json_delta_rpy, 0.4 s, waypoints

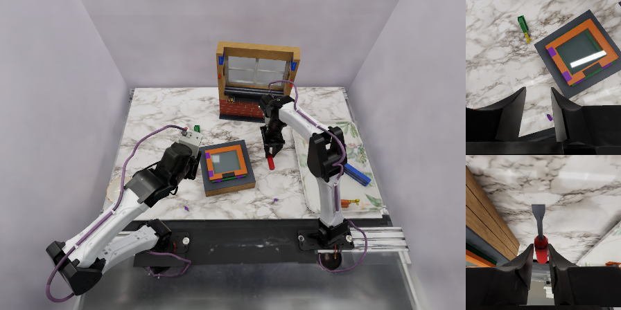R 336 -121 71, -8 7 -99, 7 -99 -8, 21. L 228 188 211, 79 -19 -58, -32 -94 -13, 40. Camera -167 47 949, 50 -1 -87, -2 -100 0

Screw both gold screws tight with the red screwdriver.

{"right": {"position": {"x": -6.5, "y": 17.8, "z": 44.1}, "rotation": {"roll": 8.1, "pitch": 2.9, "yaw": -8.8}, "grip": 0.00}, "left": {"position": {"x": 5.7, "y": -52.7, "z": -22.1}, "rotation": {"roll": 3.1, "pitch": -6.3, "yaw": 0.0}, "grip": 0.49}}
